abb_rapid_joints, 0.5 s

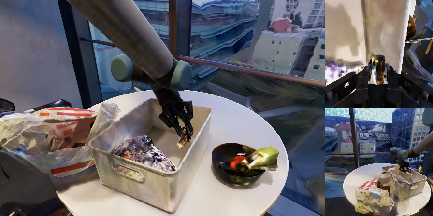R joints -191 -53 95 -125 -126 -2, 607 -128 157, -21 -55 -81, -5 -82 57, 28. Camera 70 -285 534, 81 36 -47, 39 -92 -2
MoveAbsJ [-191.0,-52.7,95.2,-125.2,-125.7,-2.1], vmax, fine, tool0;
g_MoveTo 27.9;

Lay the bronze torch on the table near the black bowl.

MoveAbsJ [-204.3,-67.3,96.3,-115.1,-109.8,-9.5], vmax, fine, tool0;
g_MoveTo 0.0;
